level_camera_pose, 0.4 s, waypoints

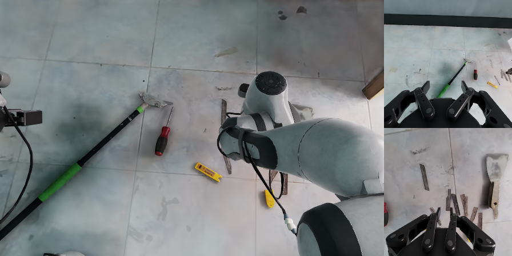R 175 1011 364, 0 100 0, 97 0 -23, 31. L -386 699 305, 5 88 47, 100 -3 -5, 89. Camera 1090, 0 93 36, 100 0 0
R544753341500600500597500477031 L403675326505588547600497495089

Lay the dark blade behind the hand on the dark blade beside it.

R545770340501600500597500477031
